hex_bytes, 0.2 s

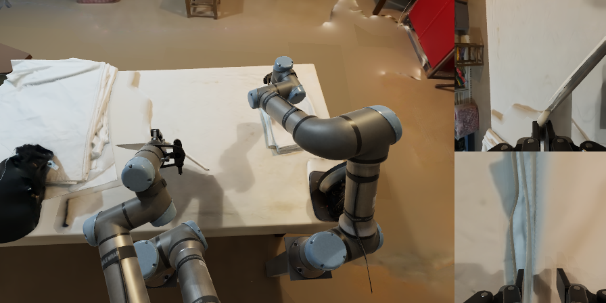R 234 1030 790, 0 100 0, 99 0 16, 37. L -228 777 455, -5 70 71, 5 71 -70, 9. Camera 1096, 1 88 47, 100 -1 0

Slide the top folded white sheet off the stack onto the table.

8007FF7F78008008009678058027FC800800800FFF
